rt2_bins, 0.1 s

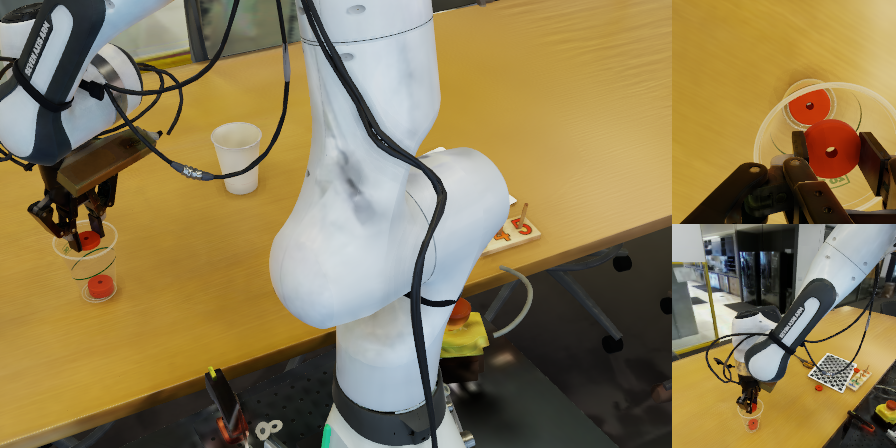R 479 215 116, 0 0 -100, -41 91 0, 37. Camera -465 319 832, 69 -38 -62, -49 -87 -1

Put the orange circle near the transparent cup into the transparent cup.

0 128 128 124 128 128 128 253
